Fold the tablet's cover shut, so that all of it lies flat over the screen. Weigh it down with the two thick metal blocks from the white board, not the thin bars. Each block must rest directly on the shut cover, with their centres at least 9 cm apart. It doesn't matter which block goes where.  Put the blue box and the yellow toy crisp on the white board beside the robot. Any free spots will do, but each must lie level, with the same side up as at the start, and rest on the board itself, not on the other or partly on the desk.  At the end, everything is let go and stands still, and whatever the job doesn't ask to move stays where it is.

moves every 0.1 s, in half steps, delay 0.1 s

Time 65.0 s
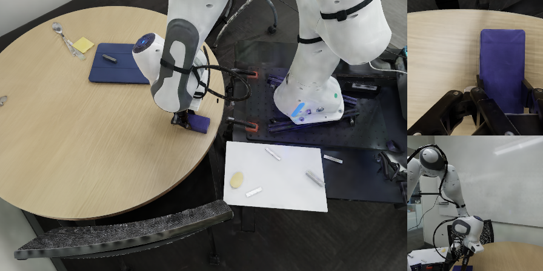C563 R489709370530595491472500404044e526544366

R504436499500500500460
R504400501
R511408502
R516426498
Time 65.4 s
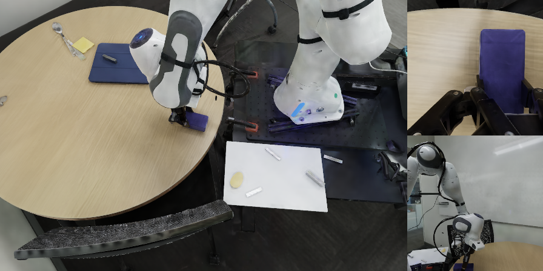C563 R487702370529595491472499404044e529541368

R522456499
R525478500503500495490
R523488503505500495490
R519490504505500495490
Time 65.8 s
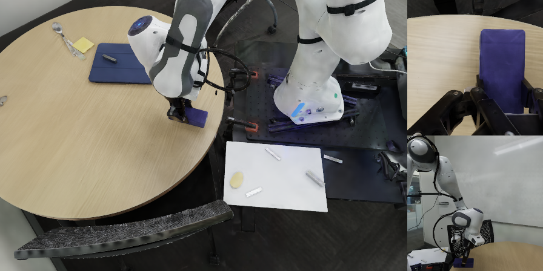C563 R488698369528595490472498404044e535537370

R515490503
R508490500
R502492500
R500494500
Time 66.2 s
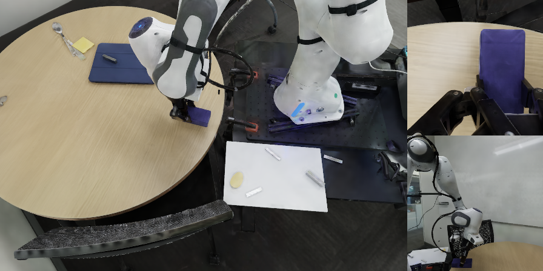C563 R490697370530595491472500404044e536537369

hold
hold
hold
hold
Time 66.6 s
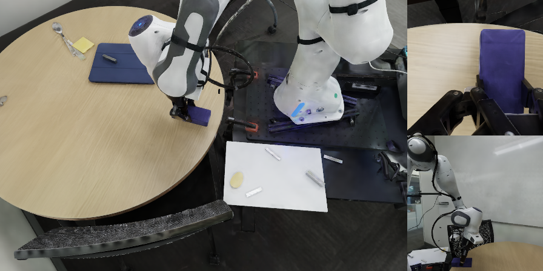C563 R490696370530595491472500404044e536536370

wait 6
R504500483500484500490
R512496464500468500490
R517492444500454500490
R523488433498446500490
R526486430498444500490
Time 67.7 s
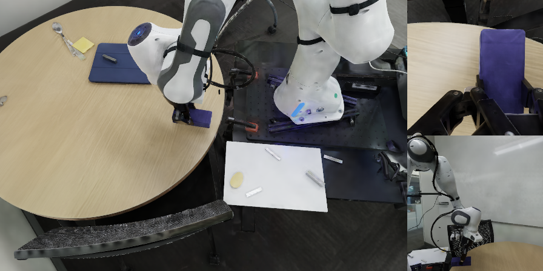C563 R491696364531595498489501401044e538536368

R527484434496444501490
R530482439496444499490
R531482441496444499490
R533482442496444499490
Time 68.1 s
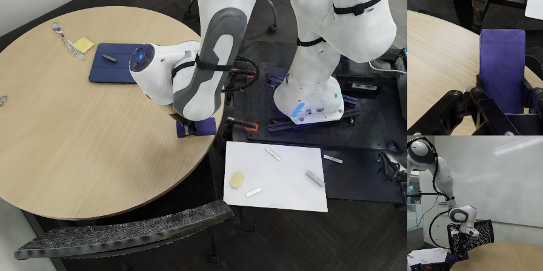C563 R495694354531595506517501401044e541535364

R535482442496444499490
R538482443498442499490
R540482445498442499490
R543482446498442499490
